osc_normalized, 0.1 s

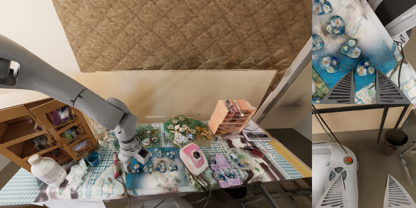R 25 -341 -198, 49 2 -87, -1 -100 -3, 119. L 320 141 20, 0 0 -100, -86 51 0, 57. Base. Camera 53 27 618, 81 0 -58, 0 -100 0

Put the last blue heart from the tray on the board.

[0.000, 0.000, 0.000, 0.000, 0.000, 0.000, -0.98, 0.009, -0.013, 0.041, -0.007, -0.007, -0.002, 0.06, 0.000, 0.000, 0.000]
